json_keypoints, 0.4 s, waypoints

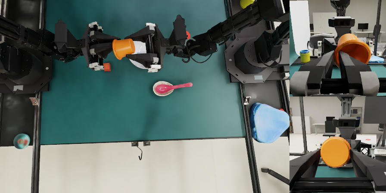R -20 25 238, -5 96 29, 100 5 0, 48. L 5 62 230, 1 -94 33, -100 -1 1, 5. Camera -276 -12 764, 19 -1 -98, -5 -100 0
{"right": {"points": [-14.0, -89.6, 203.2, -53.6, 23.4, 238.1, 14.5, 26.7, 238.0]}, "left": {"points": [3.0, 175.3, 191.0, -7.8, 61.8, 230.4, 17.3, 62.1, 230.2]}}

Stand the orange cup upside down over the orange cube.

{"right": {"points": [-14.3, -89.5, 203.4, -45.5, 24.0, 237.7, 5.0, 26.6, 237.7]}, "left": {"points": [2.6, 174.8, 190.9, -27.8, 61.0, 230.5, 36.7, 62.0, 230.0]}}
